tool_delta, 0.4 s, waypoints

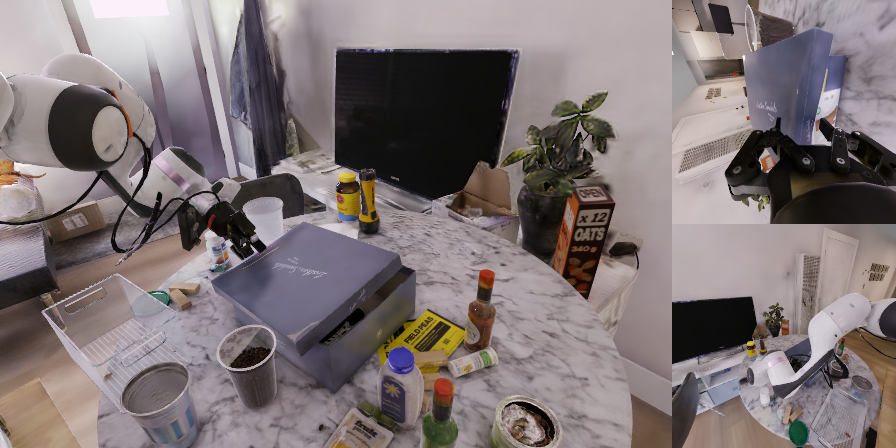R -207 460 717, 69 47 -56, -28 88 39, 70. Camera 578, -3 47 88, 100 7 0

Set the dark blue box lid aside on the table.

R501502499500500500501
